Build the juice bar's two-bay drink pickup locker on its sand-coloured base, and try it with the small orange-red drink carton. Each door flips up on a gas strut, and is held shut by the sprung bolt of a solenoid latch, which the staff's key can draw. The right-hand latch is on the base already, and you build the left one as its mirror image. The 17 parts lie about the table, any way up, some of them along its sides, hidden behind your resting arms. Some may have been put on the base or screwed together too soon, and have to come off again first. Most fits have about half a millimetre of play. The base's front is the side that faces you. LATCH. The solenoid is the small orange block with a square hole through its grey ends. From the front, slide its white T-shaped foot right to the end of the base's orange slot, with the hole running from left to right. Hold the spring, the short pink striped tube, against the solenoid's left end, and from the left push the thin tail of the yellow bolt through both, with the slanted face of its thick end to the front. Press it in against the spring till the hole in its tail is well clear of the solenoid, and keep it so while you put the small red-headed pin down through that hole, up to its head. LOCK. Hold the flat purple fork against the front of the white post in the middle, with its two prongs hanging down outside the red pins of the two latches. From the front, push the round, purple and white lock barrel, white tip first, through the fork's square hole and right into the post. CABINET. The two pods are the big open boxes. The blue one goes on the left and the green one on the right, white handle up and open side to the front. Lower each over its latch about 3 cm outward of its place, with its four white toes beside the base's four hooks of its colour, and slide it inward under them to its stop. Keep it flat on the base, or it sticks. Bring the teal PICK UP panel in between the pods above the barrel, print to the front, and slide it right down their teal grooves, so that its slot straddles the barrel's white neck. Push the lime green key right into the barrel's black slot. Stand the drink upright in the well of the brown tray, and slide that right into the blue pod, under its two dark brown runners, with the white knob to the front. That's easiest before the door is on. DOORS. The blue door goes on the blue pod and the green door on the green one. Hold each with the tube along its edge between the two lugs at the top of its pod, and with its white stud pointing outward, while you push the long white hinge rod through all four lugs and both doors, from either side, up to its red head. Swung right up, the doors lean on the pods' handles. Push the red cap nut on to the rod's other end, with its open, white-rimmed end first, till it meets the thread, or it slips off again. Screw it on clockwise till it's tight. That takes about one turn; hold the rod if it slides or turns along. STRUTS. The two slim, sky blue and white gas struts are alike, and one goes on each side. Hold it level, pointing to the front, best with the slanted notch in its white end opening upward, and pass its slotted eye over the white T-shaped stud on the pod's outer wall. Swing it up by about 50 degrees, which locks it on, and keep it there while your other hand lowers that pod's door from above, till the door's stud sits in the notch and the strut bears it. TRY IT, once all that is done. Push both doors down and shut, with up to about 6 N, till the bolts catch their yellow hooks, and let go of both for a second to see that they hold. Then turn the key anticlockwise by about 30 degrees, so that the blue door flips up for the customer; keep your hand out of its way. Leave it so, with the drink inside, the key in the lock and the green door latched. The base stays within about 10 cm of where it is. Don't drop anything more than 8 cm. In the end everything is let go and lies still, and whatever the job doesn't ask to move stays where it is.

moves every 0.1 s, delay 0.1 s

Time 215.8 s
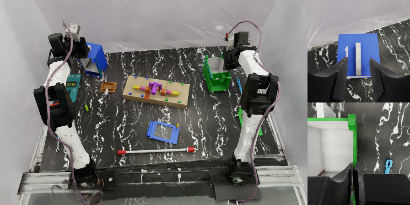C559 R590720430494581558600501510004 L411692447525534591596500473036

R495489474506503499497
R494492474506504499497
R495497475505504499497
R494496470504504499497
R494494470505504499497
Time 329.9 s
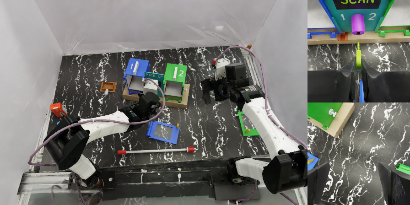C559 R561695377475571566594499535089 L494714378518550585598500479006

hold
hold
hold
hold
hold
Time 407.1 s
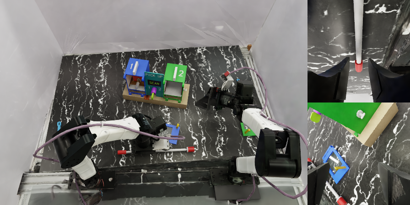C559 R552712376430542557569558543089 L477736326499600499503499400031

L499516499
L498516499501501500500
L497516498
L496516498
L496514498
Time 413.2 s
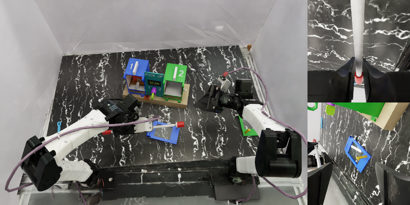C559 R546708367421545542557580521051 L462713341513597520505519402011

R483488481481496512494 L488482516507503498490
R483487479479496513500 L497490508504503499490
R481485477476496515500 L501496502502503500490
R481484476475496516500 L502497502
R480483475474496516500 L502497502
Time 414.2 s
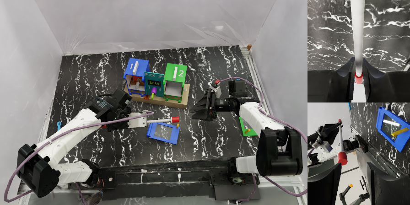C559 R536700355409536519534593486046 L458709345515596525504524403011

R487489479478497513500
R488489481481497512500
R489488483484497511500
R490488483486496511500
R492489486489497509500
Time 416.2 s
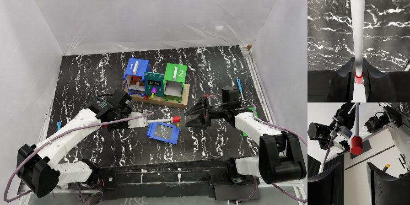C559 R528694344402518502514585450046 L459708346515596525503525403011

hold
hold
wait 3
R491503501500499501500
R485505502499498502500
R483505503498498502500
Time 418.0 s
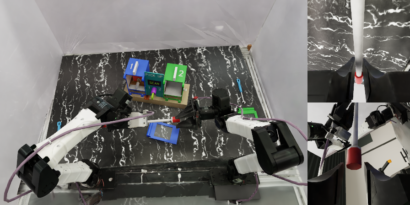C559 R518695342401513494514585449037 L459708346515596525503525403011

R497504510500505498500
R498505510500505498473
R498505509500504498473
R499504508500504498481
R499504508500503499488
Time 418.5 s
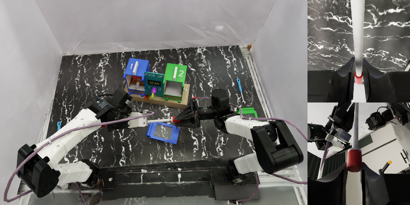C559 R518695343401513495514585448022 L458708346515596526503525403011

R499503507500503499488
R499503506500502499488
R500501504
R500499503
R500499503
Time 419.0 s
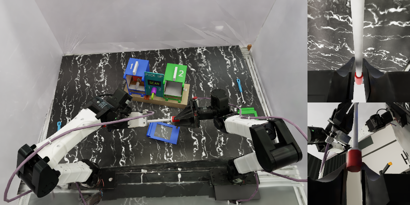C559 R517696344401514497514584448023 L458708346514595526504526403010

R500499502
R500499502
R500499502
R500499502
R500499502
R500499502
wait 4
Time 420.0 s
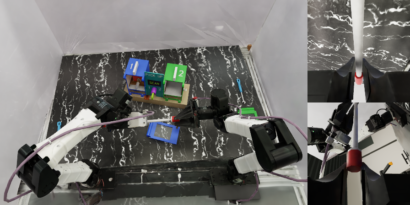C559 R517696344401514496514584447023 L458708346514596526504526403010

R499499501516498500490 L501501499
R500499501531496501490
R500499500543495501490 L500501499
R500499500550494501490
R500499499554493501490
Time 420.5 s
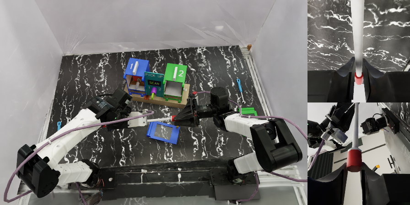C559 R517697344401514497514596474023 L458708346514595526505526404010

R500499500556493501490
R500499500558492501490 L499502499
R500499500558492501490 L498502499
R499498501559492500490 L498502498
R499497501560492501490 L497502498
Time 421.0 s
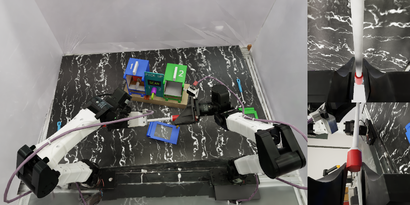C559 R518697344401515498513593535023 L458708346515595526504526404010

R499496501560491501490 L497502498
R498496501560491501490 L497503498
R498496501560490501490 L497503498
R498495501560490502490 L497502499
R498494501561489502490 L497502499
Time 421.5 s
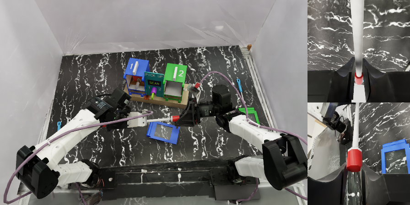C559 R518698344401516499508553584023 L458708346516595526504526403010

R498494500561489502490 L497502499
R498495499560489502490 L497502499
R499497497560489502490 L497502499
R499498496560489502490 L497501499
R499498497560489502490 L497501499
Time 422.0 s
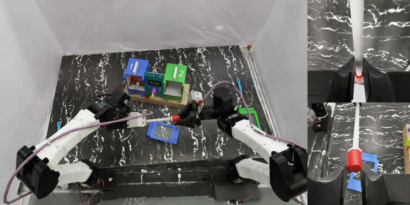C559 R518697345401516500499497600023 L458708346516595526503525403010

R498498498560489502490 L496500500
R498498498559488502490 L496500500
R498497497559488502490 L496499501
R498497496559488502490 L496499501
R499497496559488502490 L496498501
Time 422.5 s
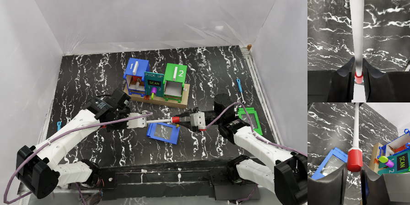C559 R518697345401517500489437577023 L458709345516596525502525403010

R499498495559488502490 L496499501
R499498494558488502490 L497498501
R499499493558488502490 L497498501
R499500492542490502490 L497499501
R499500492527493502490 L498498501
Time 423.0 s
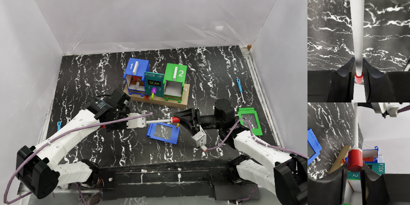C559 R518696346401516501484403520023 L457709345516596524503524403010

R499501492514494502490 L500499502
R499503491507495502490 L500499502
R499505491503496501490 L500500503
R499505490501496501490 L500500502
R500505491499496501490 L500500502
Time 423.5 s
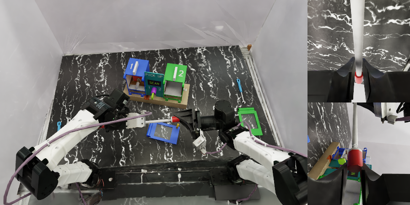C559 R518695347401515501485401502023 L457708345515596525503524403010

R499504492498496501490 L501500502
R499503493498496501490 L501500502
R499502495498497500490 L501500502
R499501495498498500490 L501500502
R500501496 L501500502
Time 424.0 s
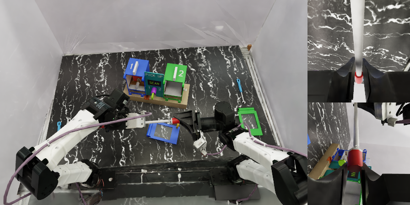C559 R518696345401514500486401500023 L456708345515596525502525403010

R500501496 L502500502
R500501497 L502500502
R500501497 L502500502
R500501497 L502500502
R500501498 L502500502
R500501498 L501500502
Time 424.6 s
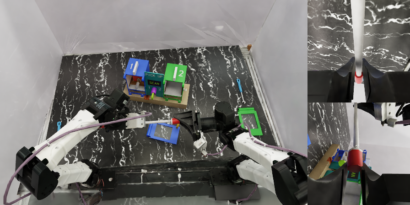C559 R518696345401514499486401501023 L457708345515596525502525403010

R500501499 L501500502
R499501499 L501500502
L501499502
L501499502
R502500499 L500500502
R505500500 L498500501
R508499500 L497500501
R507499500 L497499502
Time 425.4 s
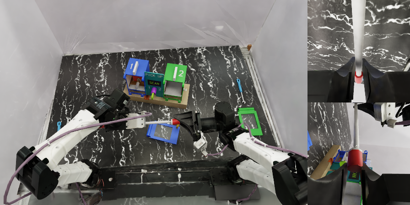C559 R518696344401515498485401502023 L457709345515596524502524403010

R505499500 L497499502
R502499501 L496498501
R502500502 L496499501
R502499502 L496498501
R502499502 L496498501
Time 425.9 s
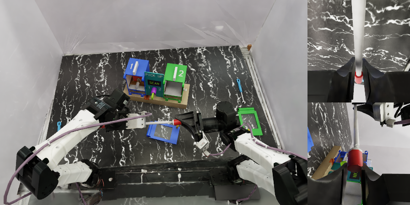C559 R519696344401514497486401503023 L457709345516596524501524403010

R501499502 L496498501
L497498501
L498498501
L499498501
L500498501
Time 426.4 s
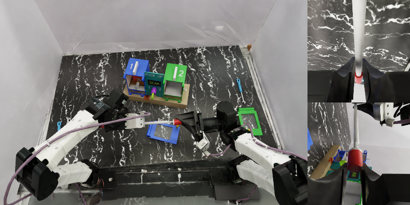C559 R519696344401514497486401501023 L456709345516596524502524403010

hold
hold
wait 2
R507499502 L496499501
R513498502499501500490 L492500500
R517503506495506495490 L486501500
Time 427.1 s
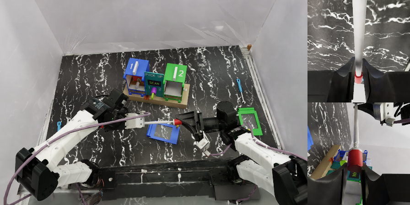C559 R520696345401515498485401502023 L455709345515596525503525403010

R517508507491510491490 L482504498
R516511514490515488490 L480509493497506501490
R518516520488519485490 L478513489495509502490
R520522523487521483490 L487513489494511502490
R521522525487523482490 L498511488493512501490
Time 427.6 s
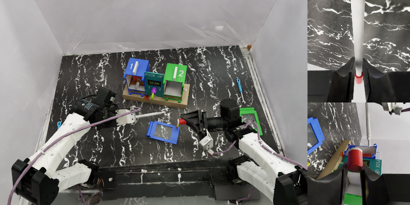C559 R525698346403523503478404517023 L445707348513594533513531406010

R522521526487523481490 L506511487493513501490
R523521526487524481490 L508511487492512500490
R523521526486524481490 L508511487492511500490
R524522526486524481490 L508511486492511500490
R524522525486524481490 L506511487492510500490
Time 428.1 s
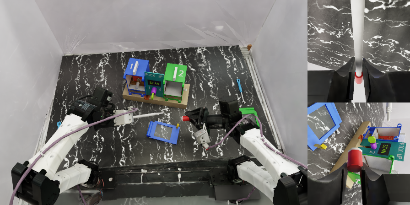C559 R531704352411543517466414538023 L444708348513594532511531406010

R523520524487524481490 L504509489493507501490
R523519524487523481490 L501506493496504501490
R524516524488524481490 L500502497
R524515525488524482490
R525516524488524481490
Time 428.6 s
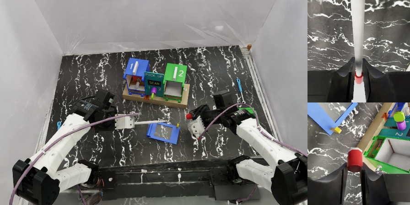C559 R537712358427564524461432562023 L446710345515596525503525403010

R525516523488523481490
R525515523489523481490
R525514522490523481490
R525514521490523481490
R525513522490523481490
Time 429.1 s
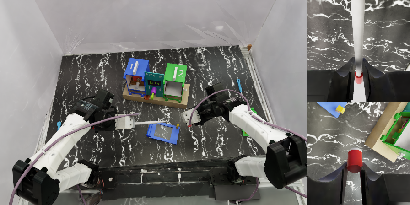C559 R543719363447582523465454582023 L446710345515596525502525403010

R525513522490522481490
R526513521490522481490
R526512519491521481490
R525511517491520482490
R524509516492519482490
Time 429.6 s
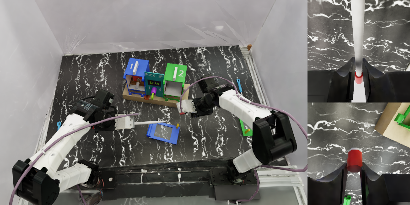C559 R549725369468593516477476594023 L446710345515596525502525403010

R523508515493517483490
R522507514494516484490
R522507513495515485490
R521506512495514485490
R521505512496513486490
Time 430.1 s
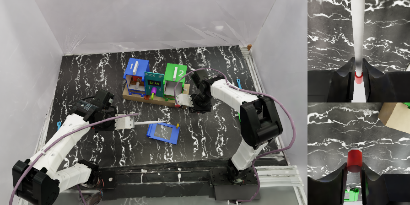C559 R552729373483598506490492599023 L446710345515596525503525403010

R521504512497512486490
R521505511497511487490
R520507511498511487490
R518511510499509489490
R516514508500507490490
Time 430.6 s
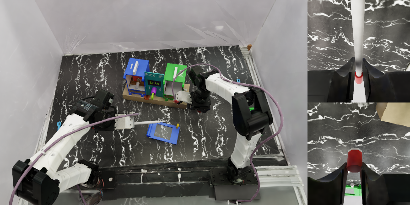C559 R555732375492600499500501600023 L445710345515596525503525403010

R514510508502505491490
R512509509503504492490
R512509509504503493490
R511510510505502494490
R510510510505502494490
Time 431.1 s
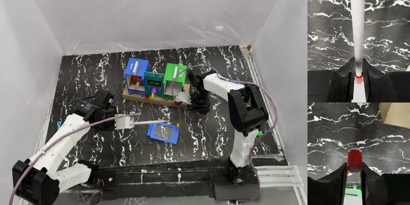C559 R556736375496600496503504600023 L445710345515596525503525403010

R511511509505502494490
R512512506504502494490
R512513505503502494490
R512513505503502494490
R512511505503502494490
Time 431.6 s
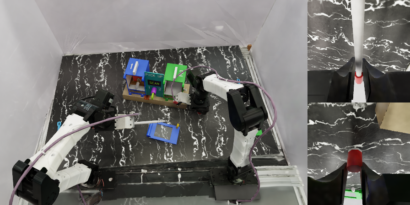C559 R556737376495600497503503600023 L446710345515596525503525403010

R512509505503502494490
R512507505504502494490
R512506505504502494490
R512506504503502494490
R512506504503502494490
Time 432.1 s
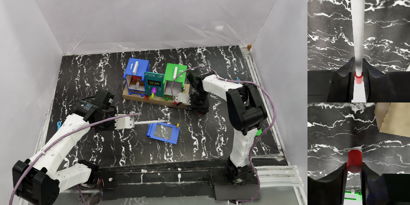C559 R556739376495600497503503600023 L446710345515596525503525403010

R511505504503502494490
R508503503502501495490
R505502503502501497490
R502500502
hold
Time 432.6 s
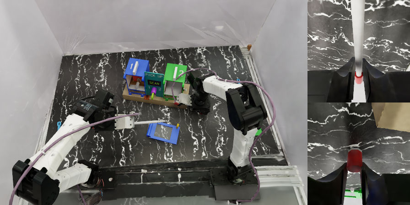C559 R559740377500600501505499600023 L446710345515596525503525403010

hold
hold
hold
R499500499499500500529 L494498509502494496490
R499500499499500500529 L488496519504487493490
